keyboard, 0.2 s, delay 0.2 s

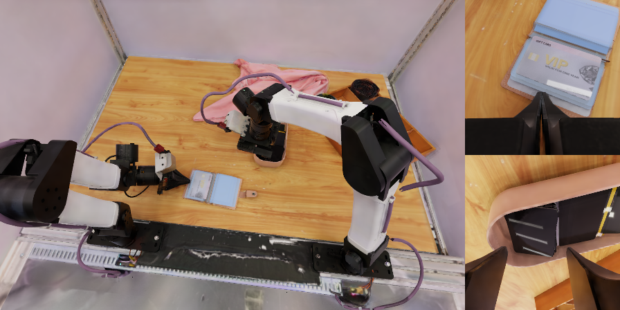R 113 647 410, 3 98 22, 31 -21 93, 65. L -143 693 314, 93 33 18, 18 1 -98, 0. Camera 714, 0 86 50, 100 0 0

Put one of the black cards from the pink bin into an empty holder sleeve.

R> a1 f4
